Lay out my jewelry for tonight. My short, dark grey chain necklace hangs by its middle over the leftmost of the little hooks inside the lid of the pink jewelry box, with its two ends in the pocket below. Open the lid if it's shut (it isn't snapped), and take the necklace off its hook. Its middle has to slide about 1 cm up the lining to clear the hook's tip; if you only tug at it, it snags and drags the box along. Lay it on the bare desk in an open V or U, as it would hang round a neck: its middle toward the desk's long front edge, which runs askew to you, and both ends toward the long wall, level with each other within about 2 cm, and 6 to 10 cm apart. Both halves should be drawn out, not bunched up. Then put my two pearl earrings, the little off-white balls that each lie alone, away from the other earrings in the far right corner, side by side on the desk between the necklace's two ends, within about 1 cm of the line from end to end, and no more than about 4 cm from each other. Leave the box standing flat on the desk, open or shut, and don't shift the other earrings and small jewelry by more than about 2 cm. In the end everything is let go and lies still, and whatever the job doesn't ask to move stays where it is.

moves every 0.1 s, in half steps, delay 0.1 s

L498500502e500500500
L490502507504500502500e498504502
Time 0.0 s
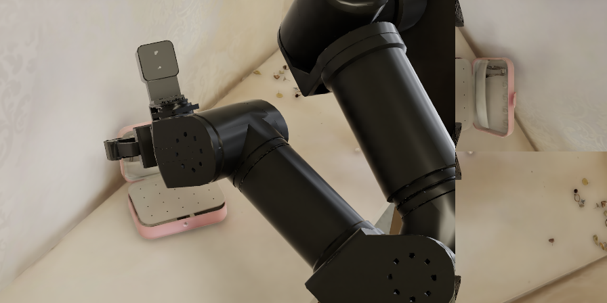C540 R589720554463584540575501566093e658666469 L472685479476558578595498531093e550645374

L481506513508498503500e496506502
L475512520512496503500e494508504
L472516524516496505500e492512507
L470522526518496505500e491516509
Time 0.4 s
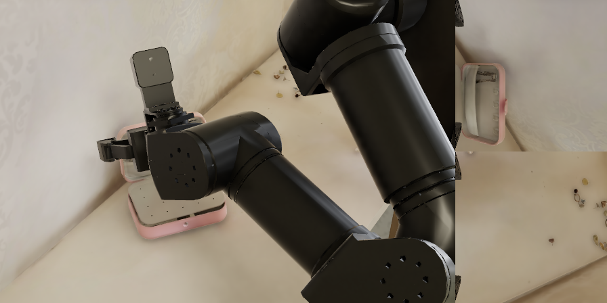C540 R589720554463584540575501566093e658666469 L467686482473552581595499533093e549646375

L472530528518496505500e489518509
L476534530519496507500e487518509
L484538531519496507500e487518511
L492544529521496506500e487520511
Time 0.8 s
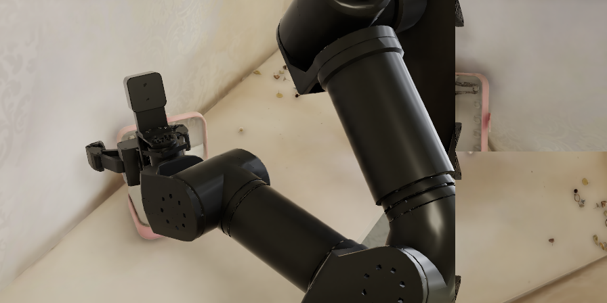C540 R589720554463584540575501566093e658666469 L461691488467538586594500535093e547649376

L502546528521498506500e487520513
L514552525516498505500e487518513
L524548524516498505500e487518511
L534544522514500505500e489516511
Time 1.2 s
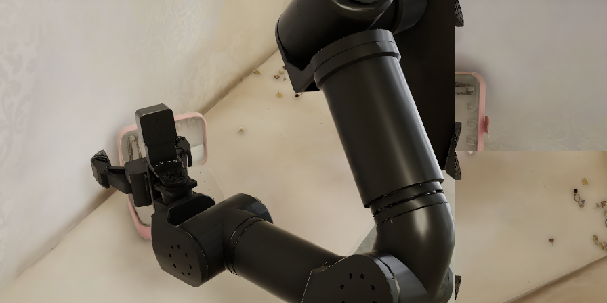C540 R589720554463584540575501566093e658666469 L462698493463524590593500538093e545653379

L541542517514502503500e491514511
L545536515514502503500e491514511
L545532511510502503500e491512509
L545526509508504503500e492510507
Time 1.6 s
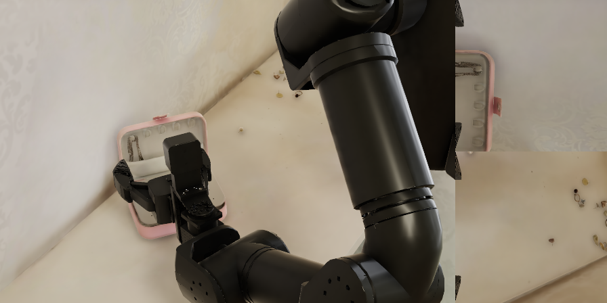C540 R589720554463584540575501566093e658666469 L469705496463513592593500537093e543656381

L539518507508504501500e492508507
L528514504506502502500e494506504
L518508503e496504502
L508504501e498502502
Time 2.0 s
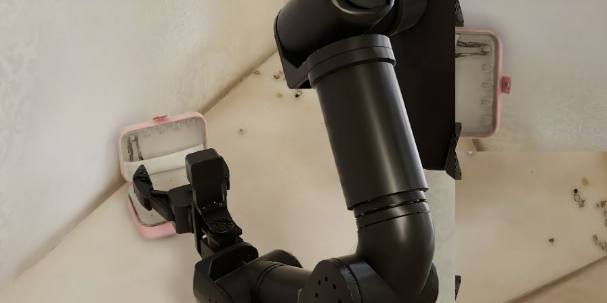C540 R589720554463584540575501566093e658666469 L476708496464507593593500536093e542657382

hold
hold
hold
hold
L479504514502500500460
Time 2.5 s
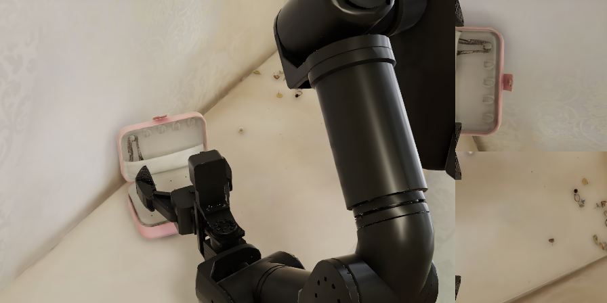C540 R589720554463584540575501566093e658666469 L477708497464507593593500536093e541658382

L460508527504502502460
L452508532504502502460e439528521
L458508527504500502460e441520514
L472508522502502502469
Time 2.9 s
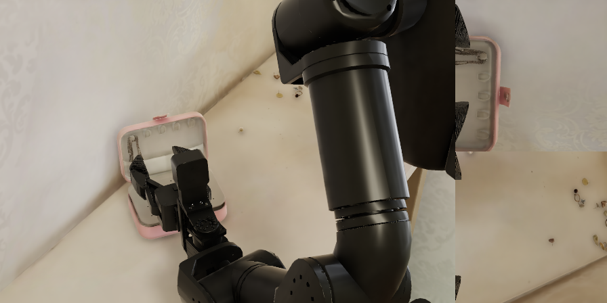C540 R589720554463584540575501566093e658666469 L468709501465504593594500535046e535661385

L485506513502502500479
L487504511502502500490
L485504511
L483502511
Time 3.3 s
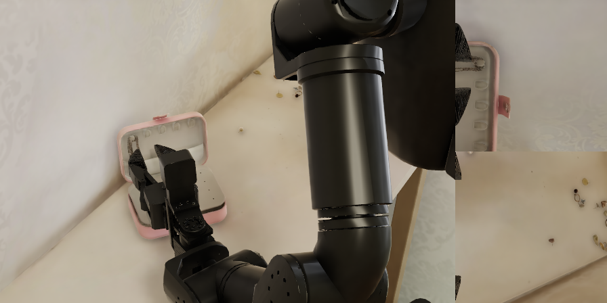C540 R589720554463584540575501566093e658666469 L466710504466503594594500534025e530663387

L487502509e478504506
L488504507502500500500e478504506
L492504507
L492504507
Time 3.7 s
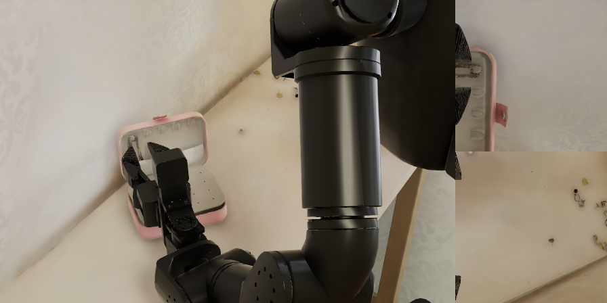C540 R589720554463584540575501566093e658666469 L463711505466502594594499534025e527664389

L490502507
L492502507
L496502504
hold
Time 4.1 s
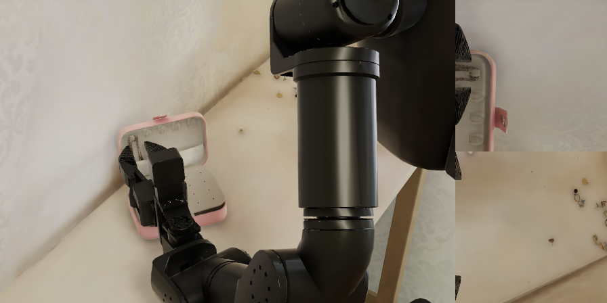C540 R589720554463584540575501566093e658666469 L462711506466502594594499534025e526665390

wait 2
L497504508
L493504517
L495502512
L497502510
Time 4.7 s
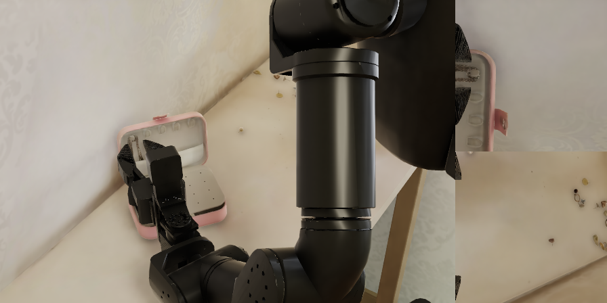C540 R589720554463584540575501566093e658666469 L461711508466502594594499534025e525666391

L497506512
L497504510
L497502508
L497502508
